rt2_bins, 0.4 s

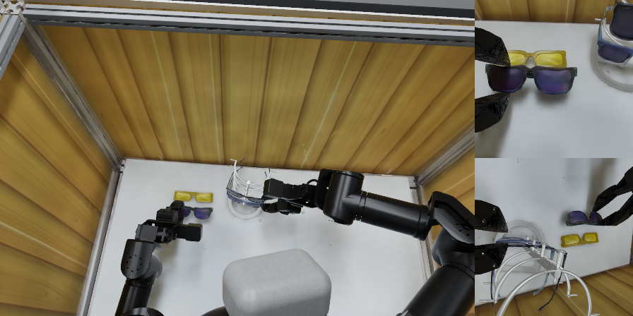R 441 -36 152, 22 50 -84, 98 -14 17, 14. L 434 245 53, 53 -19 -82, -83 5 -55, 38. Camera 41 60 1270, 45 -1 -89, 2 -100 1

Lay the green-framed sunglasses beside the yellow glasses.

0 131 125 127 128 122 130 214 133 131 126 129 132 132 180
